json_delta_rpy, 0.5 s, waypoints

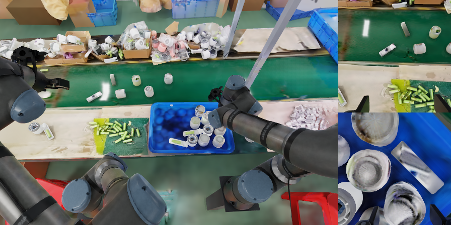R 397 -322 66, -1 0 -100, 66 -75 0, 70. L 370 413 426, 48 1 -88, 2 -100 0, 87. Camera -98 -22 975, 51 -1 -86, -5 -100 -2

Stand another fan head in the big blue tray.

{"right": {"position": {"x": 1.0, "y": 0.0, "z": 19.6}, "rotation": {"roll": 0.0, "pitch": -0.1, "yaw": 0.0}, "grip": 0.81}}
